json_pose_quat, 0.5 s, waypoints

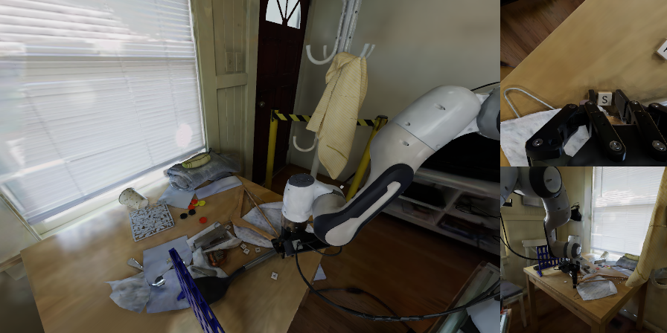R 465 353 13, -1 -1 -100, 29 96 -2, 33. Camera 171 703 659, 73 -44 -52, -50 -87 3
{"arm": {"position": [0.465, 0.353, 0.013], "rotation": [0.003, -0.144, -0.990, 0.007], "gripper": 0.033}}

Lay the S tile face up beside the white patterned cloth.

{"arm": {"position": [0.464, 0.354, 0.012], "rotation": [0.001, -0.142, -0.990, 0.003]}}
